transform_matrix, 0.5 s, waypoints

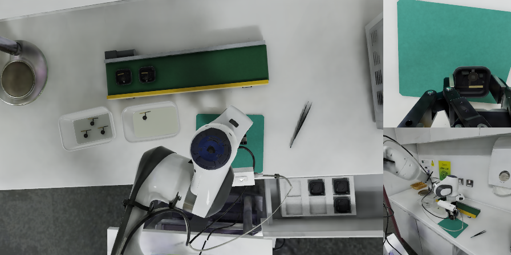R 506 -148 65, 0 1 -100, -9 100 2, 50. Camera 549 -210 917, -1 17 -99, 0 -99 -17
matrix: -0.996 -0.087 -0.004 0.506 -0.087 0.996 0.015 -0.148 0.003 0.015 -1.000 0.065; gripper: 0.050

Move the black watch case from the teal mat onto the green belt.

matrix: -0.997 -0.081 -0.002 0.640 -0.081 0.997 0.000 -0.044 0.002 0.000 -1.000 0.093; gripper: 0.010
